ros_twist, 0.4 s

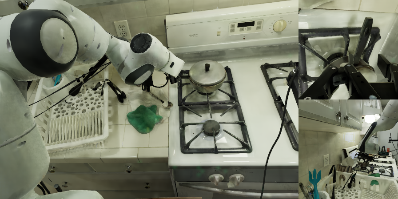R 621 -274 101, 43 -30 -85, 90 15 40, 45. Camera -49 -270 772, 62 13 -78, 2 -99 -15

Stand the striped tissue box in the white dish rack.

twist: {linear: {x: -0.006, y: 0.014, z: 0.023}, angular: {x: -0.10, y: -0.08, z: 0.42}}
gripper: {position: 0.045}
